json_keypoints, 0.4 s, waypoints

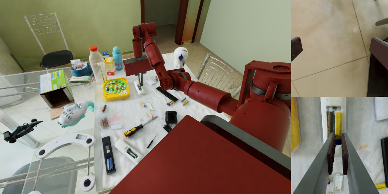R 573 -477 57, -1 -4 -100, -42 -91 4, 8. L 196 435 -409, 25 0 -97, 0 -100 0, 94. Base. Head -46 45. Camera 95 -42 585, 51 -50 -70, -71 -71 -1
{"right": {"points": [574.5, -471.4, 176.5, 579.2, -463.9, 56.0, 567.4, -489.4, 57.3]}, "left": {"points": [166.7, 434.7, -292.2, 196.0, 377.6, -408.6, 196.4, 491.6, -408.5]}, "base": [0.0, 0.0, 0.000], "head": [-0.801, 0.779]}

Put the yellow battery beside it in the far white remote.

{"right": {"points": [574.4, -471.9, 169.8, 577.4, -468.1, 49.5, 569.1, -486.2, 50.3]}, "base": [-0.1, 0.0, 0.000], "head": [-0.799, 0.779]}
